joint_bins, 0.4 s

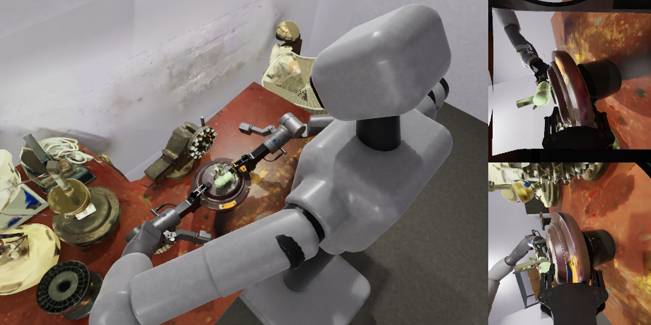R joints 8 33 -40 -99 112 43 -10, 330 52 127, 16 92 -36, -4 -36 -93, 65. L joints -71 66 121 -83 63 -30 51, 345 172 128, 11 -94 -32, 7 33 -94, 65. Camera -69 397 975, 40 -39 -83, -71 -71 -1

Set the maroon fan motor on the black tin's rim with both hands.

128 127 126 133 122 128 134 157 133 124 128 133 128 132 131 159
